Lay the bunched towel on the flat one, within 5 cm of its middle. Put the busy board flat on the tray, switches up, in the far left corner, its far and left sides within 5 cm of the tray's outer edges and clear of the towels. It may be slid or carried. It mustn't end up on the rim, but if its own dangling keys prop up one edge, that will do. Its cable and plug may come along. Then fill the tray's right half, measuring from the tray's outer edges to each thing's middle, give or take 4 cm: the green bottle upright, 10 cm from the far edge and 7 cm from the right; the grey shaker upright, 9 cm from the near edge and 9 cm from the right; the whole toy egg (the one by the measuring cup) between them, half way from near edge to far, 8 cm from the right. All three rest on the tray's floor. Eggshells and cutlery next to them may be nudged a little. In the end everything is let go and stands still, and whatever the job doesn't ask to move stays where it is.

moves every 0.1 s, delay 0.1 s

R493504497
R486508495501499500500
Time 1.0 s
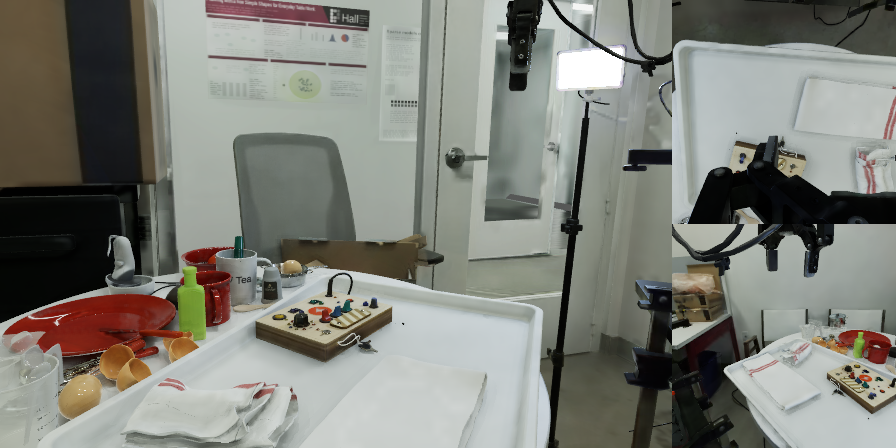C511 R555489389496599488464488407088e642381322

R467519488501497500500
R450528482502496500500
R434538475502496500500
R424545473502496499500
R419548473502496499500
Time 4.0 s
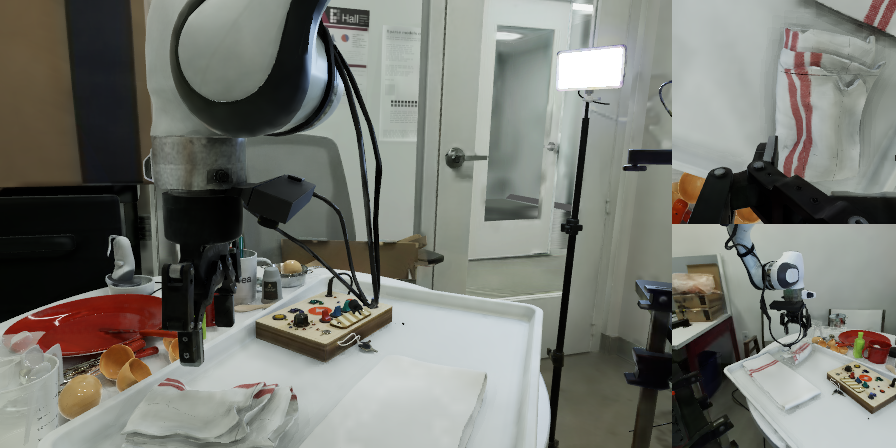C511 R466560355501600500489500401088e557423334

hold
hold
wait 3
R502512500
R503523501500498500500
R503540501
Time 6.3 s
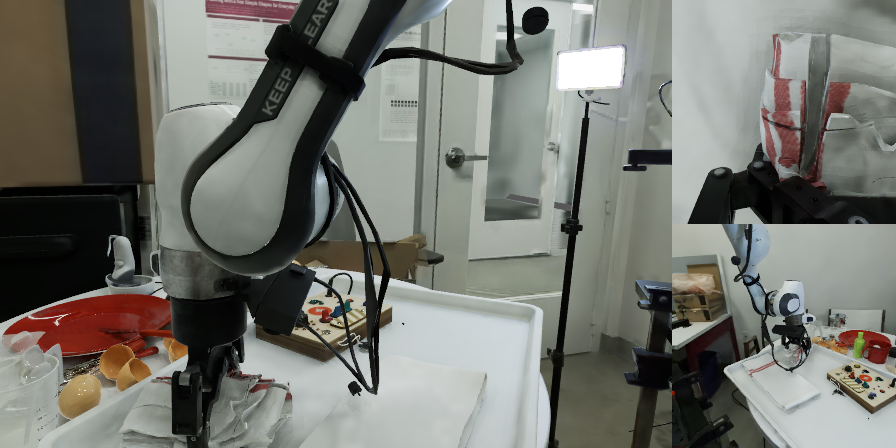C511 R467586355501600500490500400088e550441336

hold
hold
hold
hold
hold
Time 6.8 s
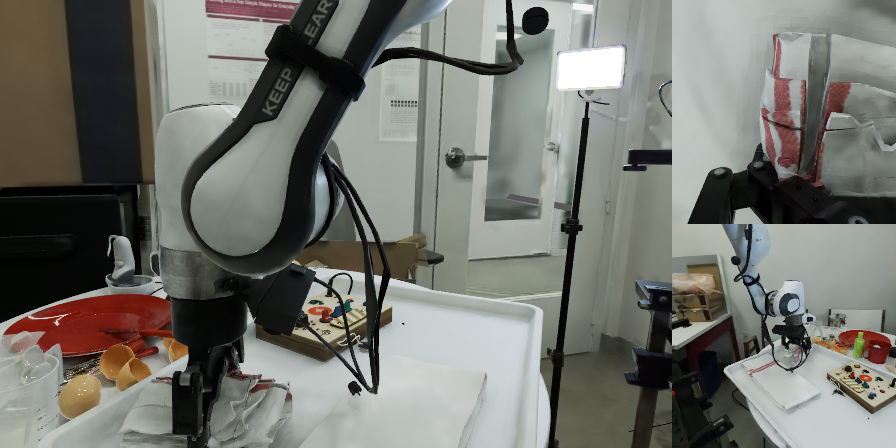C511 R467586355501600500491500400088e550441336

hold
hold
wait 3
R500500500500501500460
R500500500500501500460
R500500500500501500460
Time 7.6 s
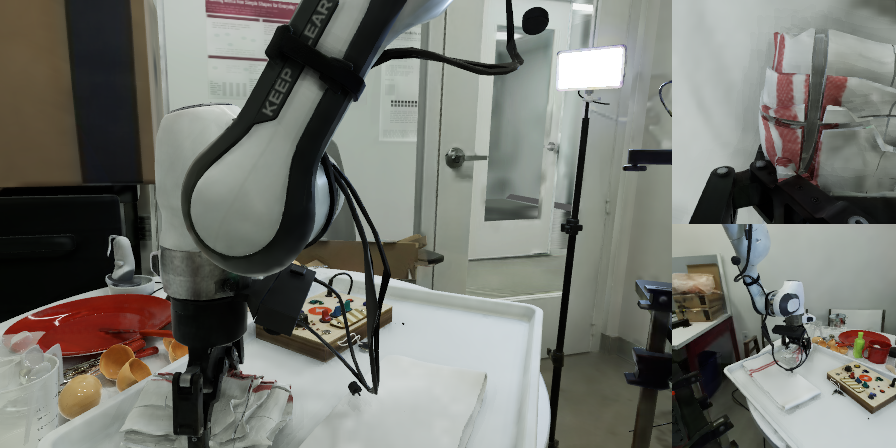C511 R467586355500600500491500400081e550441336

R502502498499501500460
R504504496499500499460
R505504496499500499460
R505493496499500499460
R505482496
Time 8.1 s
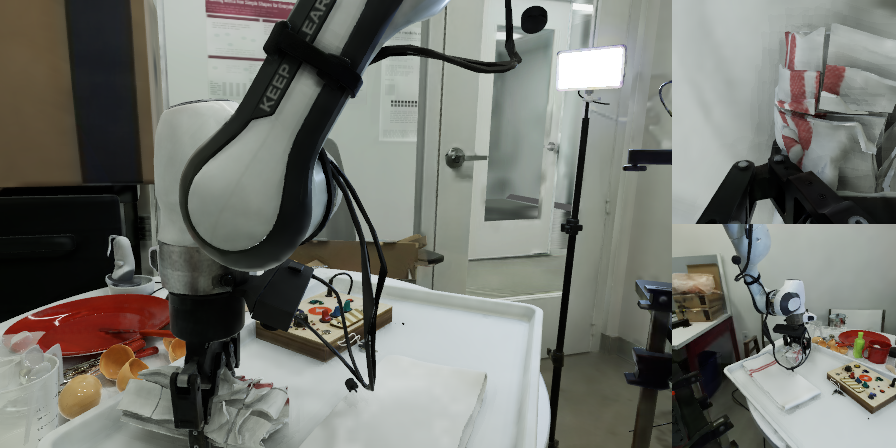C511 R466585356500600500490500401068e550440336

R505461496
R506441497
R515435498500496499460
R524436499500492499460
R544450497500481498460
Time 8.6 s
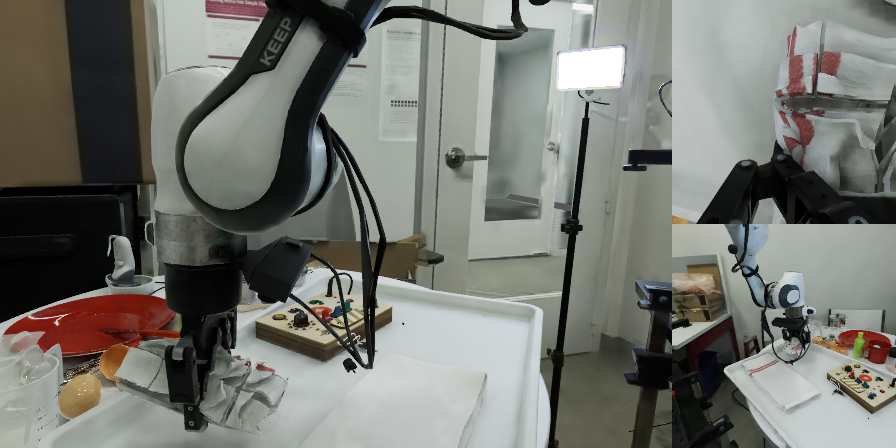C511 R465576355499600500491500400065e552433336

R559464496501472498490
R574475496501464499490
R582480497501458500490
R587481497501455501490
R588480497501454501490
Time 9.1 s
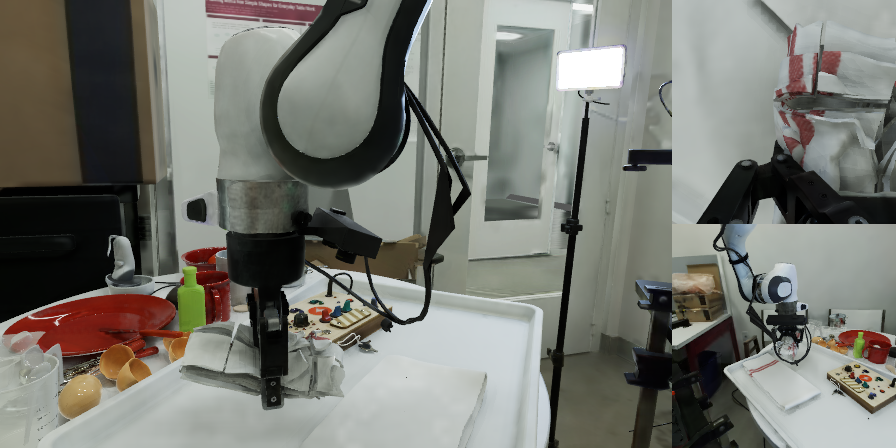C511 R485570352502600498528498404065e560419338

R579480497502457502490
R570482497502459502490
R553492498501469503490
R539502498501478503490
R522515500501487503490
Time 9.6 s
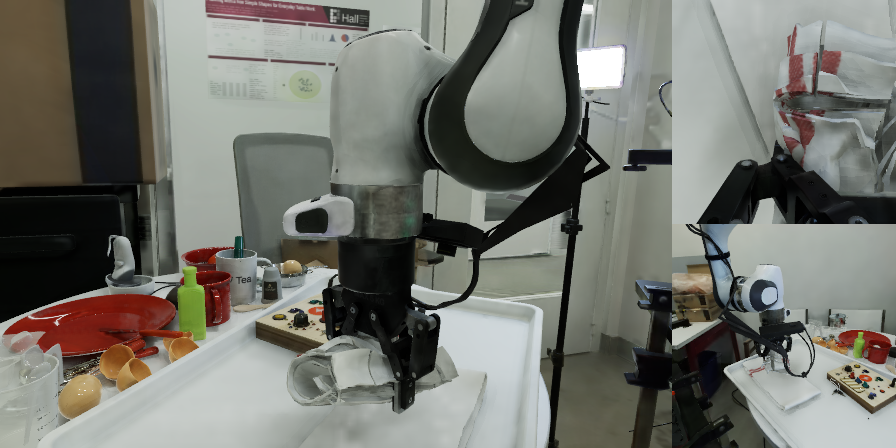C511 R511571350502600499569497428065e568410343

R510525502502492502490
R501530504502495502490
R497531506502496502490
R492521507502497502490
R490511508502497502490
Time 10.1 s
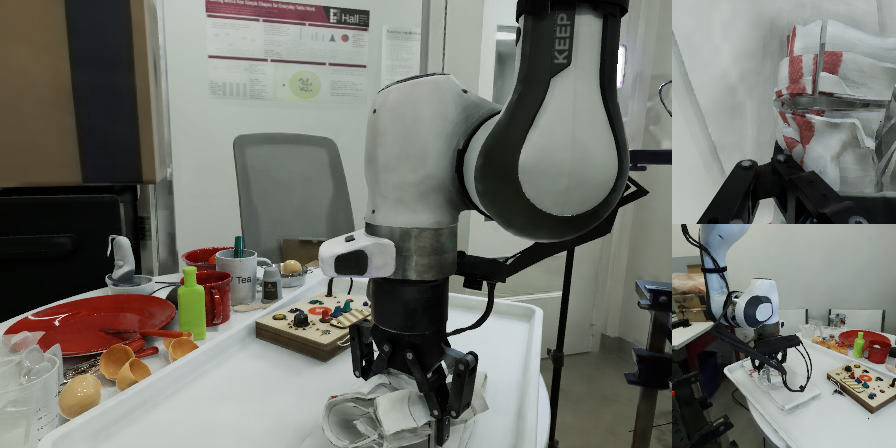C511 R518580349502600498574497433065e564415344

R490502509503497502490
R491500508503497502490
R492501508502497502490
R493501507502497502490
R494501507
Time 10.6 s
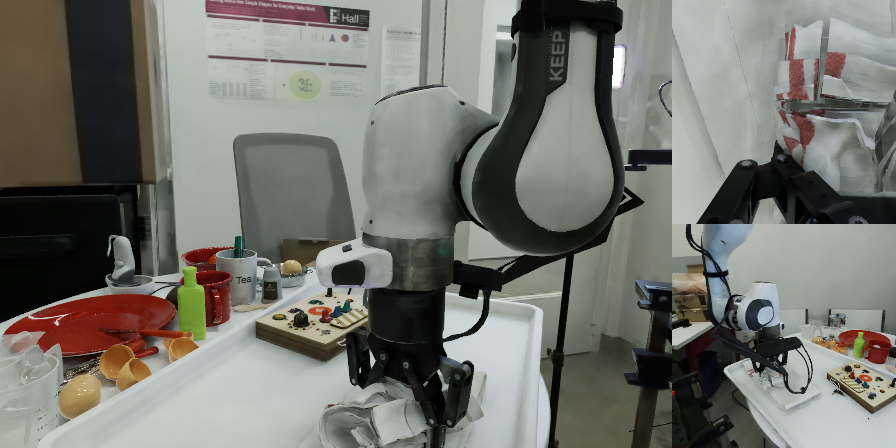C511 R517582349501600499575498434065e563417344

R496501505
R498501502
hold
hold
hold
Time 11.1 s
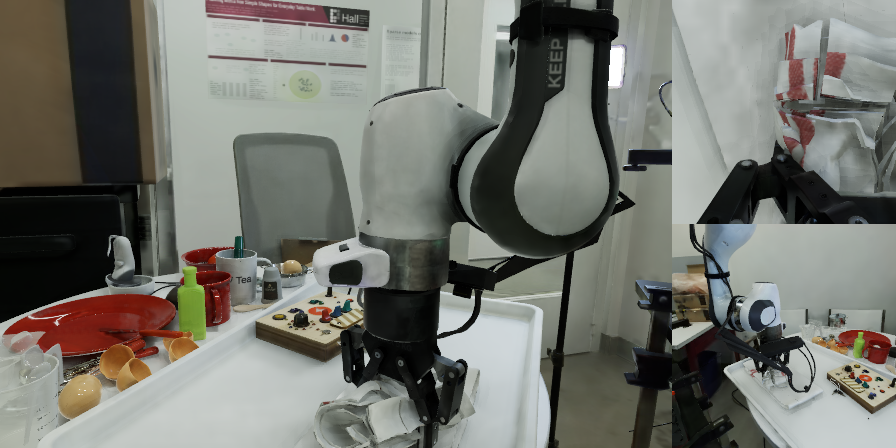C511 R515582351500600500576500435065e562418345

hold
hold
R500499499500501500523
R500499499500500500523
R500499499500500500523
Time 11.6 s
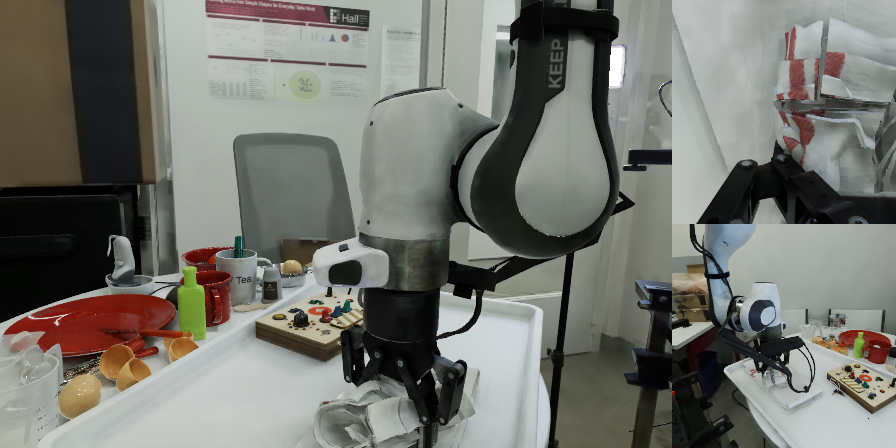C511 R515582351500600500576500434068e562418344

R500499500500500500517
R500485500500501500508
R499471501
R499454507500505500500
R500439513500509499500
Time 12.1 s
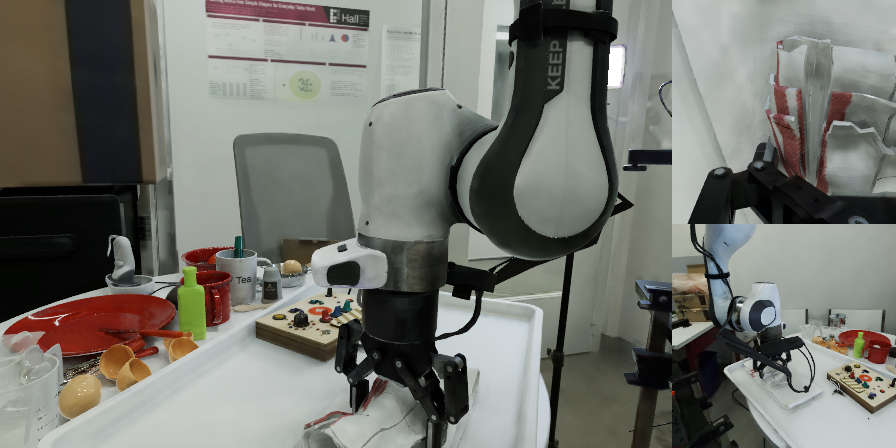C511 R514581351499600500575501434088e563417345

R501438531499520498500
R501442547499530498500
R499451564498539498500
R497459573497544498500
R492470580497544498500
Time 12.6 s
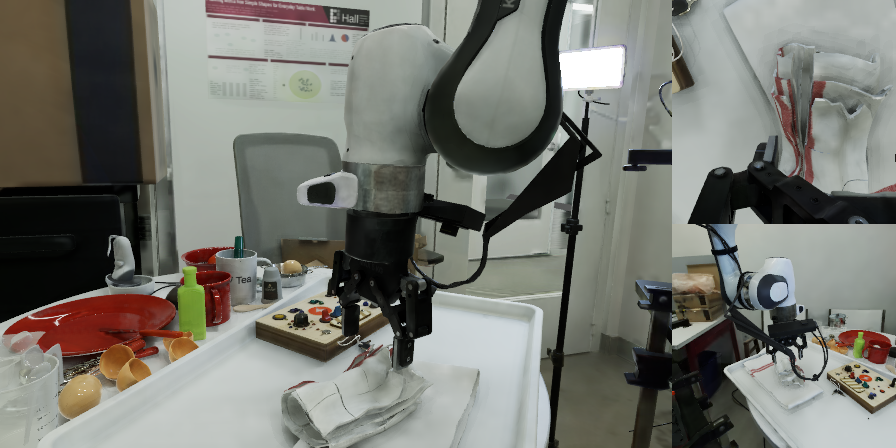C511 R510565367498600502551503414088e572408347

R489479584497543498500
R487488576497543498500
R486496567496545498500
R484504561496547499500
R483508559495548499500
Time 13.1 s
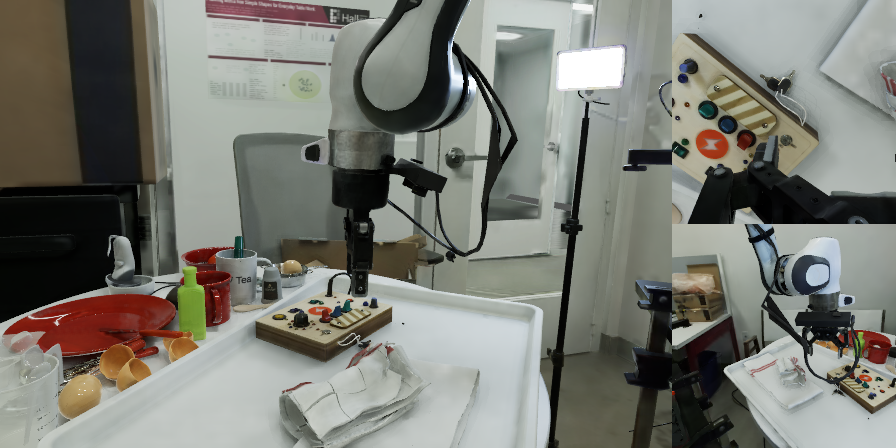C511 R506558400499600504497504400088e574409354

R483511559495545499500
R483511559495543500500
R484510546496534500500
R487508534495526500500
R490506516495516500500
